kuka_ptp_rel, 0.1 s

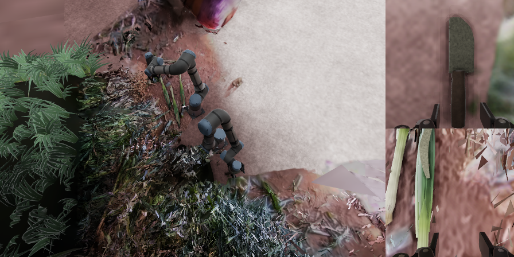R joints -151 -112 -99 -73 103 -139, 200 -702 147, 8 33 -94, 97 -24 0, 52. L joints 12 -85 -148 -37 90 -64, 68 528 76, -1 0 -100, 25 97 -1, 51. Camera 555 643 1993, -20 -33 -92, -85 52 0

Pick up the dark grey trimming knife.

R: PTP_REL {A1 -1.34, A2 -0.66, A3 0.32, A4 0.04, A5 -0.36, A6 -1.32}
R: GRIP(51.2)
L: PTP_REL {A1 0.03, A2 -1.17, A3 -0.35, A4 1.52, A5 0.00, A6 0.02}
L: GRIP(50.6)
